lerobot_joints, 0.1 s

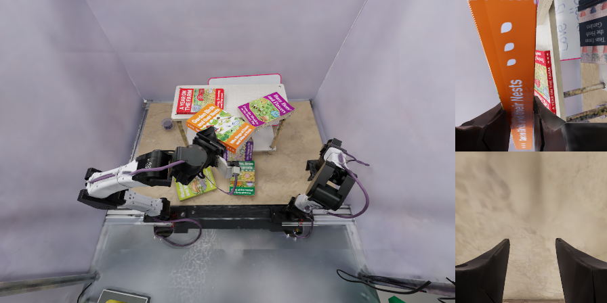R joints -33 82 48 -50 8 58, 191 -423 52, -1 -17 -99, -100 3 0, 51. L joints -86 70 93 -48 -50 71, 175 49 451, 80 -53 -28, -24 15 -96, 22. Camera -176 -3 952, 49 1 -87, 0 -100 -1
{"right_j1.pos": -33.0, "right_j2.pos": 81.9, "right_j3.pos": 47.5, "right_j4.pos": -49.6, "right_j5.pos": 7.8, "right_j6.pos": 57.8, "right_grip.pos": 58, "left_j1.pos": -86.5, "left_j2.pos": 69.5, "left_j3.pos": 93.4, "left_j4.pos": -48.1, "left_j5.pos": -50.2, "left_j6.pos": 71.0, "left_grip.pos": 25}

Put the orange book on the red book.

{"right_j1.pos": -33.0, "right_j2.pos": 81.9, "right_j3.pos": 47.5, "right_j4.pos": -49.6, "right_j5.pos": 7.8, "right_j6.pos": 57.8, "right_grip.pos": 57, "left_j1.pos": -86.5, "left_j2.pos": 72.4, "left_j3.pos": 94.4, "left_j4.pos": -51.0, "left_j5.pos": -53.5, "left_j6.pos": 70.8, "left_grip.pos": 0}
